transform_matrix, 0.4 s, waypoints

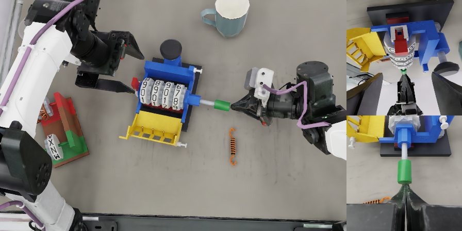R 298 -72 89, 21 92 -34, 98 -22 2, 0. L 350 162 162, 3 -28 -96, 97 -21 10, 78. Camera 14 6 891, 31 8 -95, 3 -100 -7
right matrix: 0.059 0.976 0.212 0.298 0.332 -0.219 0.918 -0.072 0.941 0.016 -0.337 0.089; gripper: 0.000
left matrix: 0.231 0.972 0.035 0.350 0.935 -0.212 -0.283 0.162 -0.268 0.098 -0.959 0.162; gripper: 0.078

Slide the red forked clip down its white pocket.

right matrix: 0.067 0.975 0.210 0.296 0.330 -0.220 0.918 -0.073 0.942 0.008 -0.336 0.086
left matrix: 0.219 0.974 -0.063 0.349 0.933 -0.228 -0.278 0.173 -0.285 0.003 -0.958 0.162
